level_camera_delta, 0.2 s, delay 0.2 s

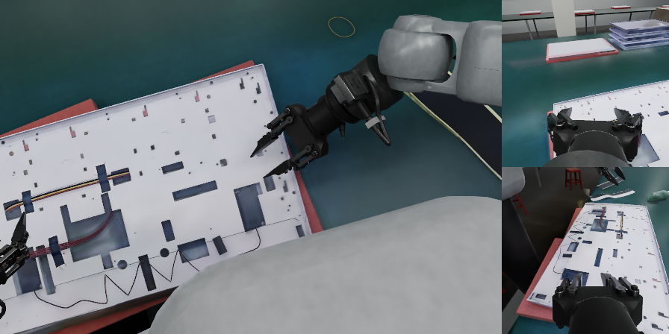R 18 914 182, -64 68 -37, -52 -3 85, 40. L -381 851 91, -1 56 83, 100 0 1, 89. Camera 1065, 0 98 19, 100 0 0

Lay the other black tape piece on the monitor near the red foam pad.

R571535605503485492501
